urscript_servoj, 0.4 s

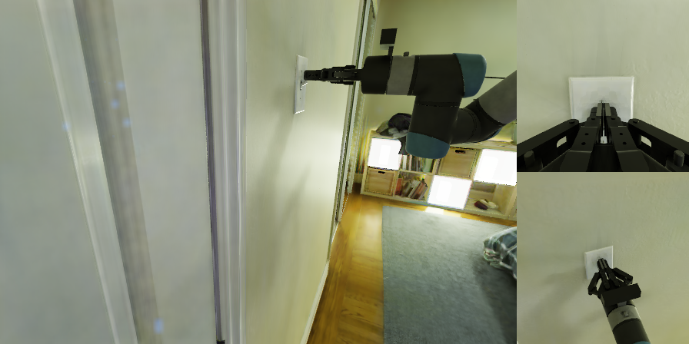R joints -206 -60 107 -227 -48 0, 725 -15 367, 96 29 0, 29 -96 0, 1. Camera 406 529 347, 62 -71 -33, -75 -66 2
servoj([-3.5894, -1.0559, 1.8730, -3.9551, -0.8334, -0.0033])
rq_move(251)

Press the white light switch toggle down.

servoj([-3.5881, -1.0346, 1.8791, -3.9836, -0.8336, -0.0004])
rq_move(254)
